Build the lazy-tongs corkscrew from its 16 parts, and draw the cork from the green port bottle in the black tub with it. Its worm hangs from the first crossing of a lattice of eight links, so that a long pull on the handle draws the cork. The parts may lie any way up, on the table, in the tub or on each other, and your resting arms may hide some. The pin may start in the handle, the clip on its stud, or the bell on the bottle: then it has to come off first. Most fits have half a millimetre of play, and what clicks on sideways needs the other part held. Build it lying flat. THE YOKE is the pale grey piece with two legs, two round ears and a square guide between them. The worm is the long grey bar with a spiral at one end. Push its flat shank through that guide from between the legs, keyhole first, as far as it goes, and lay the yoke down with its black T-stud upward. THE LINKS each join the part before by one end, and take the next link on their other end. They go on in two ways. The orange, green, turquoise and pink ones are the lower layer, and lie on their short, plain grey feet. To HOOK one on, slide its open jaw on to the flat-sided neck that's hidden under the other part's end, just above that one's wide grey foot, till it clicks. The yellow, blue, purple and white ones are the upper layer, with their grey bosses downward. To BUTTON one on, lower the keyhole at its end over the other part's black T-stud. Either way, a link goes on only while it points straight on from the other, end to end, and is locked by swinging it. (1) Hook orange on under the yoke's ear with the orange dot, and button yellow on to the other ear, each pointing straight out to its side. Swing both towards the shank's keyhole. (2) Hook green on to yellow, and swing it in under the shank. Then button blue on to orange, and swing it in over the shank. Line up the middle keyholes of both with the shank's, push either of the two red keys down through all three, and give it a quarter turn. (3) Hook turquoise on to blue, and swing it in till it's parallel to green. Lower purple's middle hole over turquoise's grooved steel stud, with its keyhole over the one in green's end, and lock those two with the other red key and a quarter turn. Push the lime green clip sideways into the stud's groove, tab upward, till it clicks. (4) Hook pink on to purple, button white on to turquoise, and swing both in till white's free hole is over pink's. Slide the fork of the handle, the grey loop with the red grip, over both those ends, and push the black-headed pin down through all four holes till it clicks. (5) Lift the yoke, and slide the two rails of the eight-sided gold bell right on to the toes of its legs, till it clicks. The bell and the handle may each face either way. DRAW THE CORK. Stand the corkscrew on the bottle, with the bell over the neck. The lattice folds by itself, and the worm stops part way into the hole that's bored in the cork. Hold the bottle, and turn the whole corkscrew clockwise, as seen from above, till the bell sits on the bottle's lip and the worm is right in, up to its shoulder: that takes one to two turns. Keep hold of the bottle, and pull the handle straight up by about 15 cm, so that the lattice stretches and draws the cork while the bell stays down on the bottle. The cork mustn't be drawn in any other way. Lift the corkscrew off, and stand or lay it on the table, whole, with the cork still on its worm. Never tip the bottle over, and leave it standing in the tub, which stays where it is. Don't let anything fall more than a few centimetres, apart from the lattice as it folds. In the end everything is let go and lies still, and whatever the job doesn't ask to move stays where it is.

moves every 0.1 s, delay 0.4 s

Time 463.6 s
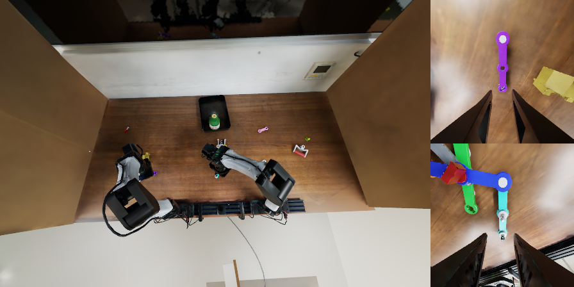C569 R501717292496599490576496435042 L403715290489599497458498591032

L503511495
L503510495
L502511496
L502513495
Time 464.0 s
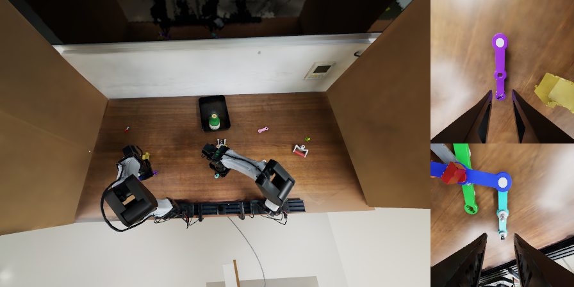C569 R501717292496599490576496435042 L401719290488599497458498591032

L503512494
L502510494
L502508495
L502506495
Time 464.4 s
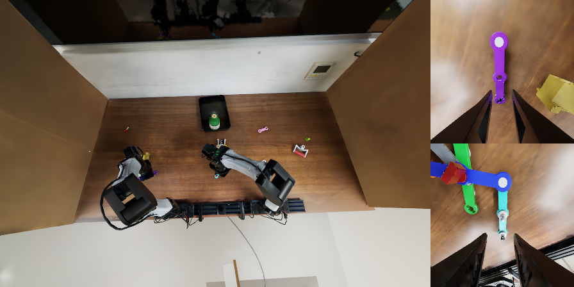C569 R501717292496599490576496435042 L401721291488599498458497591032

L503505495
L503505495
L503505495
L502504496
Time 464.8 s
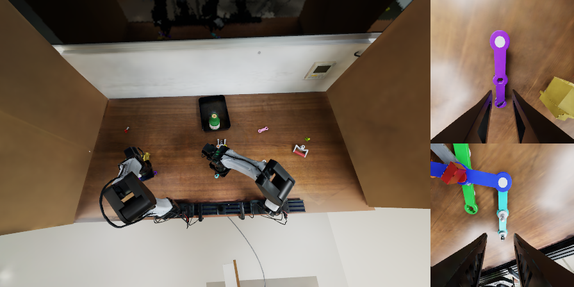C569 R501717292496599490576496435042 L401723290488599498458497591032

L500502498
hold
L499500500499500500467
L500500500499500500467
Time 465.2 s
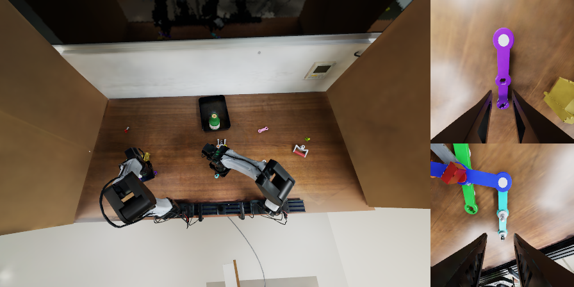C569 R501717292496599490576496435042 L402724289489599497459498591032

L500500500499500500487
L500500500500500500487
L500500500500500500487
hold
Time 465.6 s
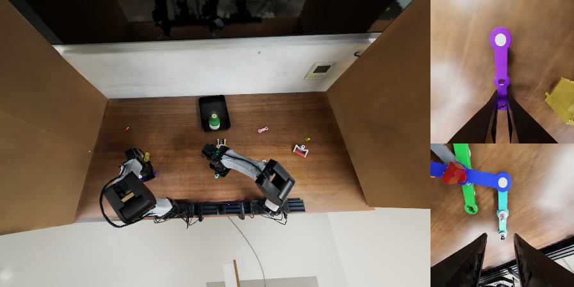C569 R501717292496599490576496435042 L402724289488599497459498591013

R511492501501498500500 L500492500
R521484502502496500500 L500484500
R537472503504492500500 L499470502
R548463504506490501500 L495455508504500503490
R551468503506488500500 L490452514507500505490
R548477502505487500500 L491458514507500505490
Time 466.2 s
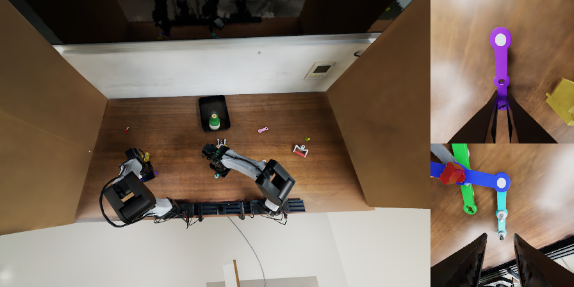C569 R502716292497599489576495436042 L402724288489599495459500591013

R545485499504487499500 L493465511506500504490
R546492498503487498500 L498475510505504503490
R547495498504487498500 L500481512505508503490
R547498498504487498500 L504486511504511502490
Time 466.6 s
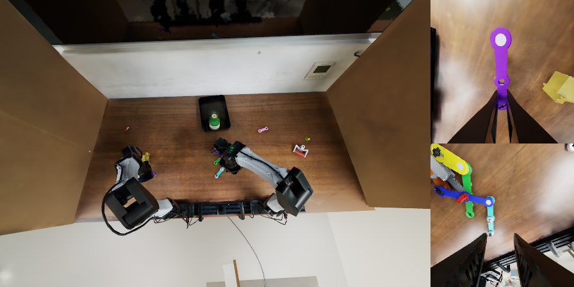C569 R516705294497600494580499440042 L403715287491599492459504591013

R547502497503486498500 L508487511504516502490
R547505497503485498500 L513487511504521501490
R533506495502488498500 L511489509503517501490
R517504494501490499500 L514492506502519500490
